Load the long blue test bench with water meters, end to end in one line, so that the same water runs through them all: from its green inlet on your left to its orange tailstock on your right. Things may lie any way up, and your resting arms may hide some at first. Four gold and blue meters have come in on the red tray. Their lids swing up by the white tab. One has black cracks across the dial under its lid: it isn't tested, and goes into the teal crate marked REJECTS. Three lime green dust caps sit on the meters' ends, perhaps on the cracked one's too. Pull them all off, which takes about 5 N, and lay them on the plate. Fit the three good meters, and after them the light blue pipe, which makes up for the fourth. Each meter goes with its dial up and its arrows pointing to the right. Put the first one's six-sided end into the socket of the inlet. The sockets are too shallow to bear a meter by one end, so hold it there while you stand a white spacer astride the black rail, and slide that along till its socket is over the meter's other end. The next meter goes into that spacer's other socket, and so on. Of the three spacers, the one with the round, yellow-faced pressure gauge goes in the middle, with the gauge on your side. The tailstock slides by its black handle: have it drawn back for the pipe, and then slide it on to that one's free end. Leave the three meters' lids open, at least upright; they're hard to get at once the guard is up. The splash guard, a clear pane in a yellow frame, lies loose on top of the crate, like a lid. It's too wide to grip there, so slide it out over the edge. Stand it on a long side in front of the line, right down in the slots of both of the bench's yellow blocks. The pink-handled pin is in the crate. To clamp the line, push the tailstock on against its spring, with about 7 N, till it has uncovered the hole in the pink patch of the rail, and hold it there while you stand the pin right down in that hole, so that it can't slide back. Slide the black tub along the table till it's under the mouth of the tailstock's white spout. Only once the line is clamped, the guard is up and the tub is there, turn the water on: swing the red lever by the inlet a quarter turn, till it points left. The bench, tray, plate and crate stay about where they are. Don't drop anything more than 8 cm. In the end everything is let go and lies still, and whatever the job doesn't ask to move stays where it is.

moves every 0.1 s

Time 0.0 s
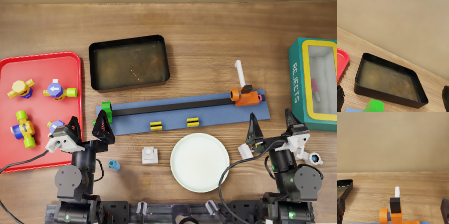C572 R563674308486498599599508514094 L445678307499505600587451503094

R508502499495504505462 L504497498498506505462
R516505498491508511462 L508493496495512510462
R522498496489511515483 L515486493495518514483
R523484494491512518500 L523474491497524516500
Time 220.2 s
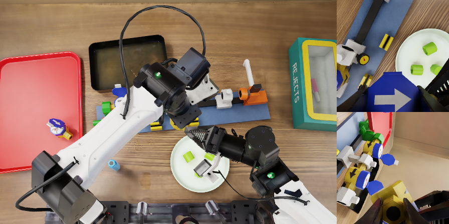C572 R508681296411520541474404491020 L510679306527596508558491419044

L499499501501500500490
L499499501501500500490
L499499501501500500490
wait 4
R500499501500500500514
R500499501500500500513
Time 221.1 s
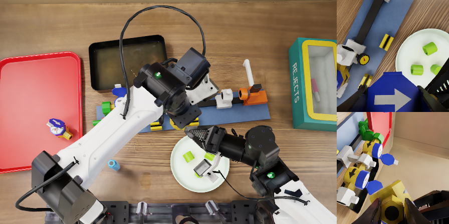C572 R508680297411520541474404490027 L510679306527596508558491419044

R500500500500500500509
R501504499
R501504499
R501503499
R511502496
R522500492
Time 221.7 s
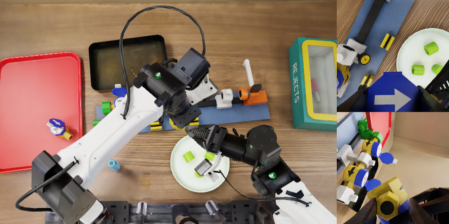C572 R510679297412520542474404491032 L510679307526596509558491419044

R528494487
R527493483500496500500 L500498500
R523507490496498500500 L500498500
R519518500494500500500 L500498500
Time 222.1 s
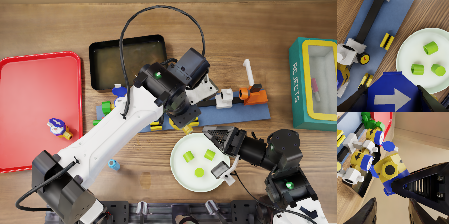C572 R520677295414520546474404493032 L510679306526596508558491419044

R518532505489502499500 L500498500
R514536503488501499500 L500498500
R517538505487504499500 L501496503505496498490
R521538509486508499500 L502494506509491496490
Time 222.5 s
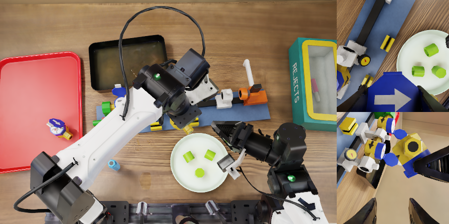C572 R528683301418525552472404503032 L510679307528595511559492419044

R521536510487509499500 L501493506510489495490
R522538510487510499500 L500497507509487497490
R524541511486511498500 L500502509509485498490
R526544511485512498500 L501506510508484498490
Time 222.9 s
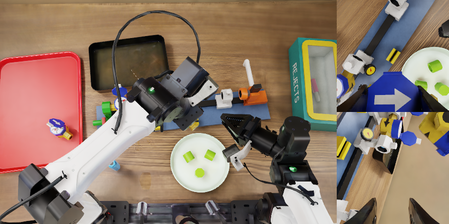C572 R536691308426532559473405517032 L512678309532591525566497425044

R527538516487513498474 L500506510508483498490
R528531520488513499474 L499505511509483498490
R527525522489513499490 L499504511509483498490
R528523523490513499500 L499504512509483498490
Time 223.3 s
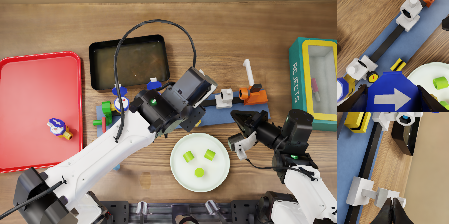C572 R545700316436540565475409532002 L513680312532587538576501435044

R528525522490513499500 L499504513509482498490
R527531518488513499500 L498504512509482498490
R525536512486513499500 L498508513510481499490
R524539509486514499500 L499512514510481499490
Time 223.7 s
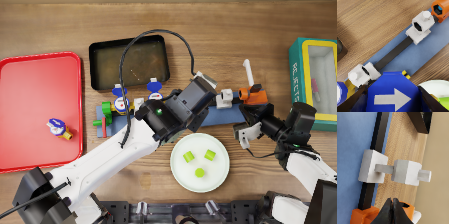C572 R553707322445547569477412542002 L514682314529583548583503445044

R519536504487512499500 L498513513508483500490
R512525500490508500500 L497512515509481499490
R506513498494504501500 L499513517512479499490
R503507498496502501500 L499515517513477498490
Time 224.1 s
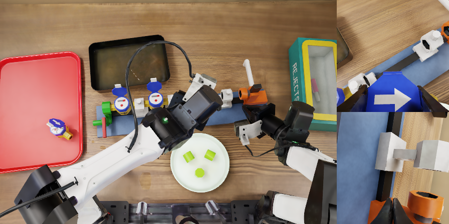C572 R557714325452554569479416551002 L517683318524574563592504460044

R501507496497502502500 L497518517513475499490
R500507495496501502500 L495517517513474499490
R499509493496501502500 L496514518514474498490
R499508493496501502500 L500505520516475496490
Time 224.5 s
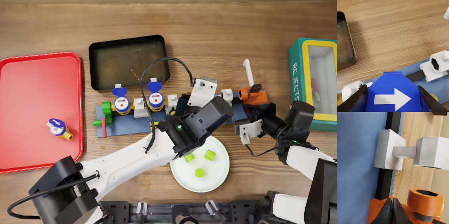C572 R558714325452554569480417551002 L519687322514564576598503480044

R499506494497501502500 L504497523517475494490
R499505494 L502501522516476494490
R498505494 L502503522516477494490
R498504495 L495512520512481497490
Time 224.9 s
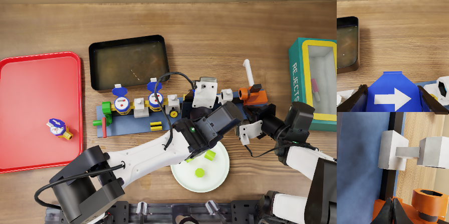C572 R558715324452555569481417553002 L520690327501553585600499500044

R499503497 L490518517508486501490
L487521514505490503490
L485523510503492505490
L483523508502493506490
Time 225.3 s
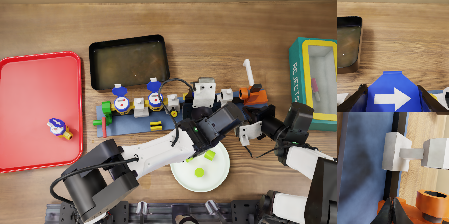C572 R558716323452555568482418554002 L519694330497549587600497505044

L487523508501494505490
L490521507501496504490
L492521506500496504490
L492521505499497504490
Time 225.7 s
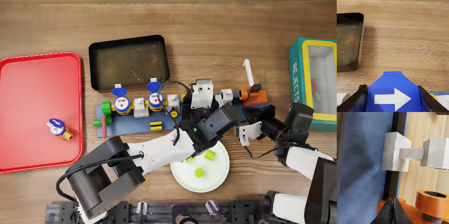C572 R558716323452555568482418554002 L518698331495549587600497507044

L493520505499497504490
L493518505500497503490
L493515501500497503490
L492513498501498504490
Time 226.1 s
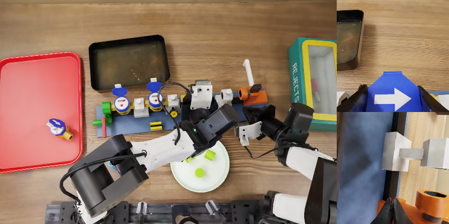C572 R558716323452555568482418554002 L518700331495549587600497507044

L493510498501498503490
L494508499501498503490
L495505501501497503490
L496504501502497502490
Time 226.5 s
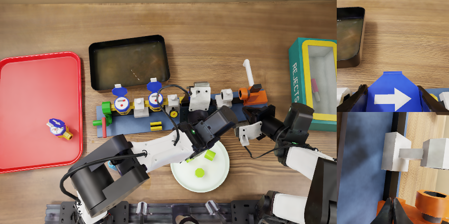C572 R558716323452555568482418554002 L517702330495549587600498507044

L496504501502497502490
L496504502502497503490
L496504502501497503490
L497504501501498502490
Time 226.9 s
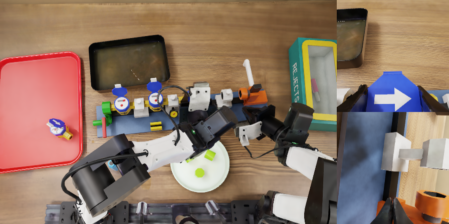C572 R558716323452555568482418554002 L516702330493548587600499508044

L499503501
hold
hold
hold
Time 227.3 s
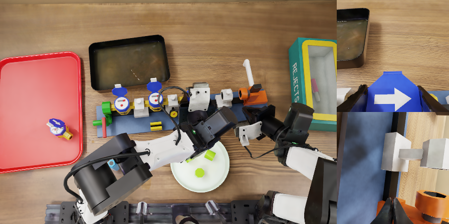C572 R558716323452555568482418554002 L516703331492548587600500509044

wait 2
R494504503500498500500 L497500501499500500490
R488509506500497500500 L493500501498499500490
R489509504 L495500500
R490509505 L493500500
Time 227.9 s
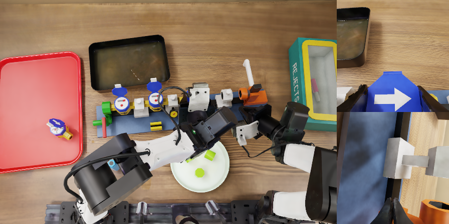C572 R556718325450555567480417552002 L516703330491548587600501510044

R494509508 L493499500
R495510507 L492499500
R498508508498502499500 L492498500499501501490
R500506509499503499500 L492498500
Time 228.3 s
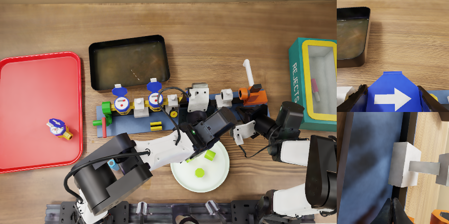C572 R554721325449555567480417553002 L515703330491548587600500510044

R501505511499503499500 L491498500498502503490
R501505512500503499500 L491498500498502504490
R501501512501503499500 L491498500498502504490
R501498511 L490497500499499499490
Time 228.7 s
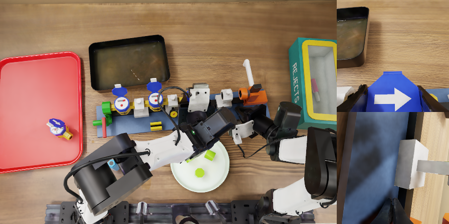C572 R554724326451555567481418554002 L516704330492548587600502508044

R501497510 L489497500500496493490
R501497510 L489497500499498498490
R501497509 L489497501498501504490
R501497508 L490496501499500502490
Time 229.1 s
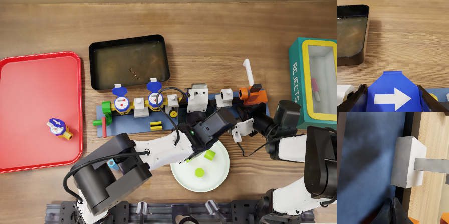C572 R554723328452556568481418554002 L515704330492549587600500509044

R501498505 L490496501499498499490
R500499503 L491496502499498499490
L492496502499499501490
L492496502
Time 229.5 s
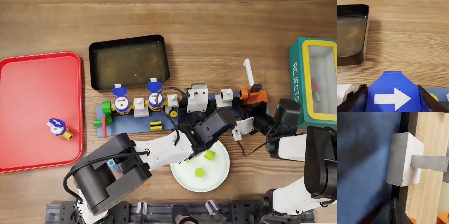C572 R554723329452555568481418554002 L515704330492549587600499509044

L492495502
L492495502
L492495502
L493494502
L493494502
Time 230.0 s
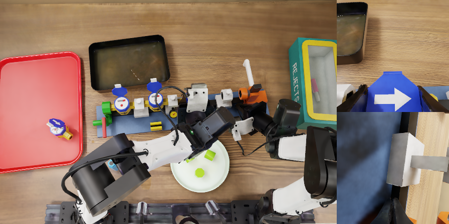C572 R554723329452555568481418554002 L515704330494550586600499508044

L493494503
L493494503502498501490
L493495502502498502490
L493496502502498502490
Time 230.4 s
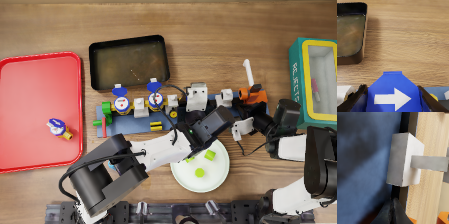C572 R554723329452555568481418554002 L515703330495551586600497508044

L494498501502498503490
L495500501501498503490
L501502499
L501502499
L501502499
L501502499
L501502499
L501502499
L501502500
L501502500
L501502500
L501502500
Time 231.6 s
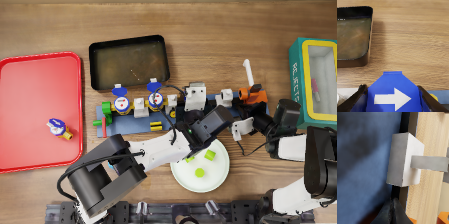C572 R554723329452555568481418554002 L513703330492550586600500510044

hold
hold
hold
R493500499
R487500498
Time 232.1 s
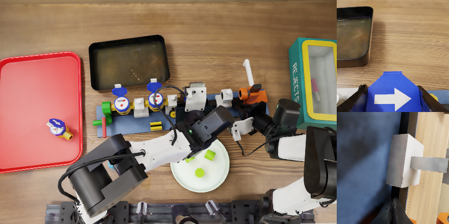C572 R553723329452555568481417553002 L513703330491549587599500510044

R482500498
R484502496
R485503494498502500500
R483503494
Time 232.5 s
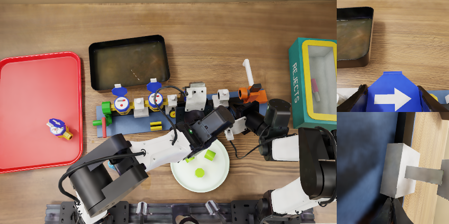C572 R549722329453555569480417552002 L513703330491549587599500510044

R478502493
R474502492498498502500
R500500500500500500500 L500500500500500500490
R500500500
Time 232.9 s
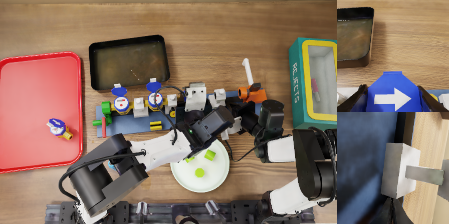C572 R546722330455555571481417552003 L513703330490549587599501511044

R507499500
R507499500
R506499500
R506500500
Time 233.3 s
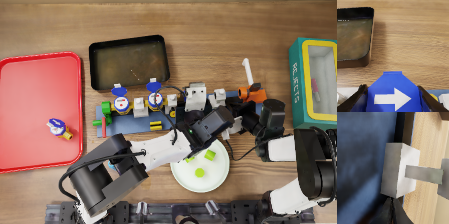C572 R546722330454555570481417553003 L513703330490549587599501511044

R506499500
R506500500
R501500498501498499500 L500500501
R494500497501496499500 L499500501499499499490
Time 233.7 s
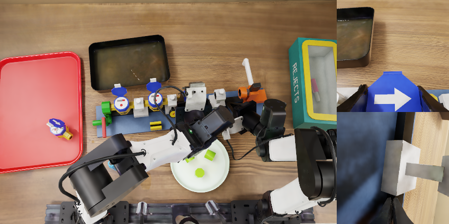C572 R547722330454555570481417552003 L513703330490549587599501511044

R488500495501495499500
R485500494500495500500
R482500494500495500500
R482500495500496500500
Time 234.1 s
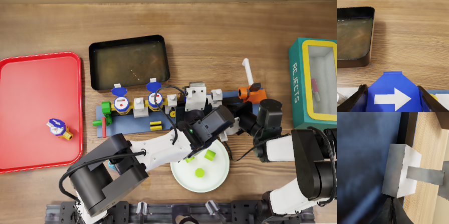C572 R543722329451555568477417551003 L513703331490549587599500511044

R483500495
R486500497
R491500497
R493501497
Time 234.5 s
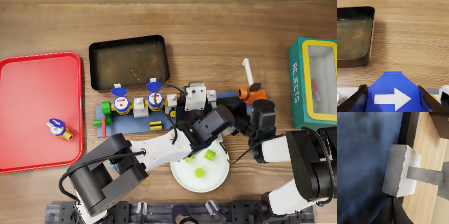C572 R539722328450555567476417550003 L513703331490549586599500511044

R492500497499502500500
R492501497
R493500497
R493500497499503500500
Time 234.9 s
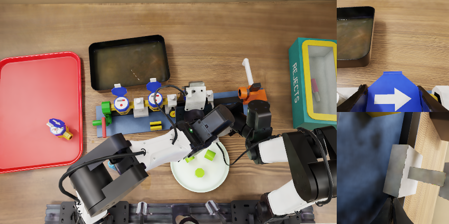C572 R537722328451556567475417551003 L513703331490549586599500511044

R493499497
R496499498 L501500500500502502490
R499498499 L501500500500503504490
R499498499 L500501500500500500490
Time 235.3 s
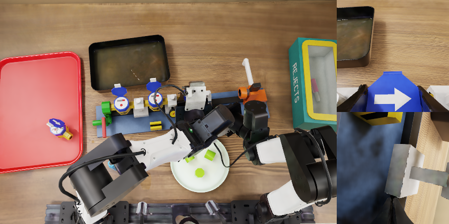C572 R535723328452557567476418552003 L513703331490550586599501511044

R499498499 L499501500501497495490
R499498499 L499500500500499499490
R500498499 L500500500500502504490
R500498499 L500500499500502503490
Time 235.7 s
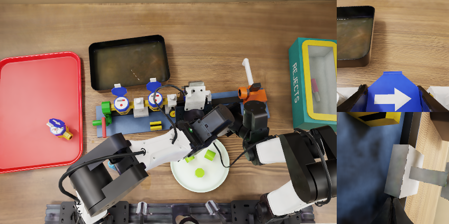C572 R535723328452557567476418552002 L513703331490550586599500511044

R500498499 L500500499500501501490
R500498499
R500499498
R500500498
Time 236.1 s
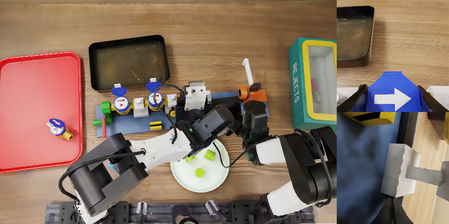C572 R535722328452556568477417551002 L513703331490550586599500511044

R500501497
R500501498
R500501498
R500502498
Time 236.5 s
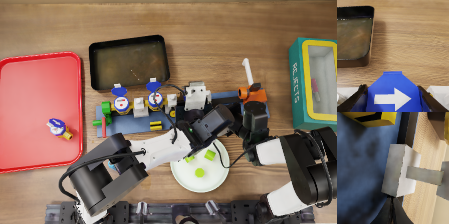C572 R535722328452556568477417551002 L513703331490550586599500511044

hold
hold
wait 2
R499501500 L500501500
R497500500
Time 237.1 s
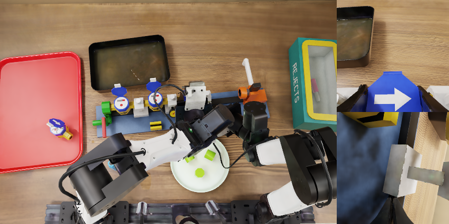C572 R535722327452556568477418552002 L513703331490550586599501511044

R497500500 L500501500500502503490
R498500501 L500501500500503506490
L500501500500499499490
L500501500501495492490
